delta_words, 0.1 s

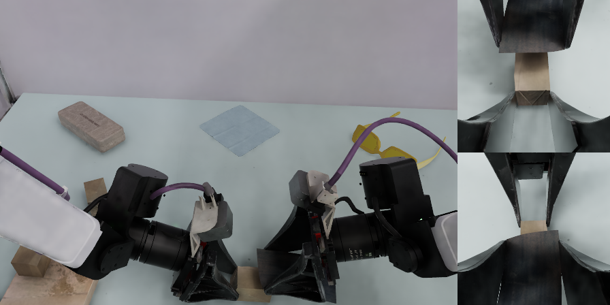R 68 495 311, -95 30 3, 4 5 100, 61. L 11 535 314, 93 37 -5, -3 -4 -100, 38. Camera 565, 1 67 75, 100 -1 0

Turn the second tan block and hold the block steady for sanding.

R left 2 down 7 away 6 cw 1 close 18 L right 2 up 5 away 6 tipaway 1 tipright 3 close 38
